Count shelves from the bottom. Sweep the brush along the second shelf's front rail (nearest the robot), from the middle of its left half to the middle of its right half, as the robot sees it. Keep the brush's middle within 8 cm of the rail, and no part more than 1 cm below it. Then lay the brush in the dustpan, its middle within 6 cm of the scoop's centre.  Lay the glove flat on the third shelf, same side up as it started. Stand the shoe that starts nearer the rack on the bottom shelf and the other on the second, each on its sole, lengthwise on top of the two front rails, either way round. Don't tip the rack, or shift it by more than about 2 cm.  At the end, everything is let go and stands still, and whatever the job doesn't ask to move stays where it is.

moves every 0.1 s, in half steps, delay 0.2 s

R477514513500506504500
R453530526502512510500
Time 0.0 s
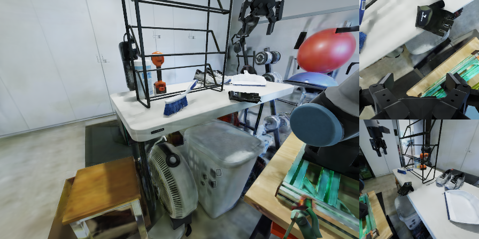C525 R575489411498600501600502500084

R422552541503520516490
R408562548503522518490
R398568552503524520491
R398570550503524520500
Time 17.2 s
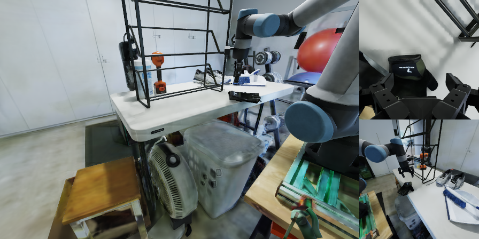C525 R576539452502598518522482596084

R487506481502490496500
R500504498
R500504498
R500504498
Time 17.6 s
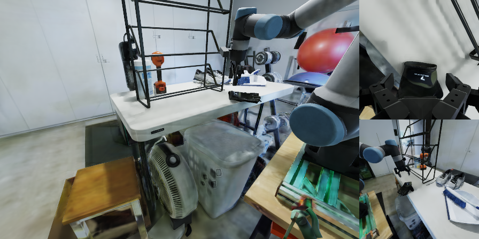C525 R571539445502598522507478597084

R500504498
R500504498
R500504498
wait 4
R502526506
R505552514
R507572520
R507574520
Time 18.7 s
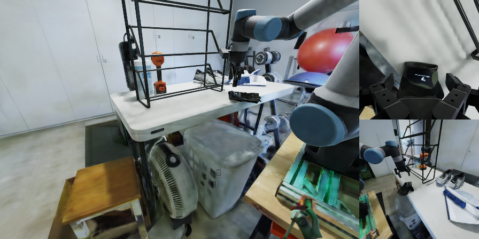C525 R571543445502598522507478597084

R505566516
R503558514
R502542510
R502534508
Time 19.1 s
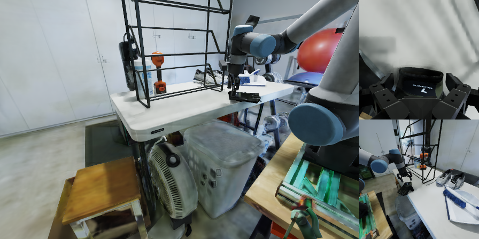C525 R572554448502598522507478597084

R502518504
R500508504
hold
hold
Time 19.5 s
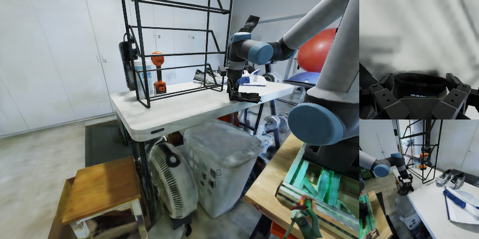C525 R572561450502598521507478597084

R500498502500502502487
R500498502500502502487
R500500502500500500488
R500500500500500500492
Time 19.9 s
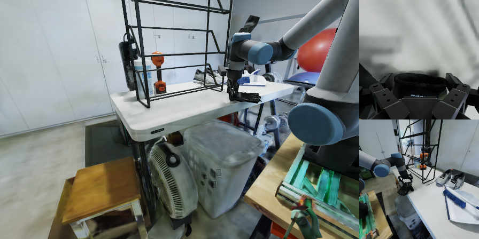C525 R572561450502598521507479597081

R500500500500500500493
R500498500500500500493
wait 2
R500462496500496500490
R502426492500492500490
R495380482502466500490
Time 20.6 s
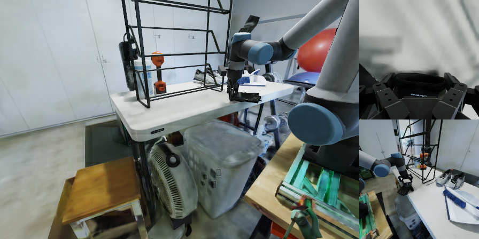C525 R572561450502598521507479597078

R487362477504446500490
R481346471506430500490
R481346471506430500490
R483346471506432498490
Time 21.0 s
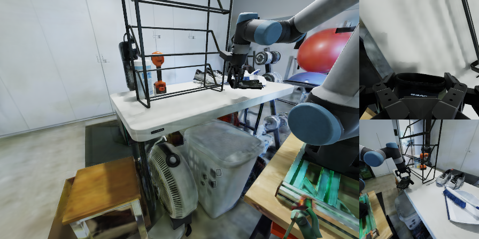C525 R570540446497598522484478596078

R483348471504434498490
R485348471504438500490
R485348471504438502490
R485346471504442502490
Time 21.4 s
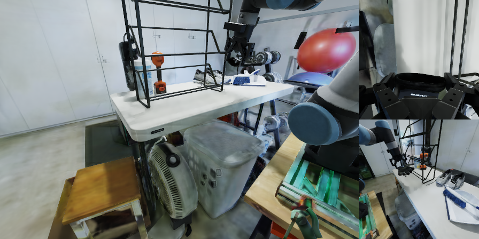C525 R567513440489597521445476580078

R485346471504442500490
R485346471504446500490
R487348471504446502490
R485348471504446502490
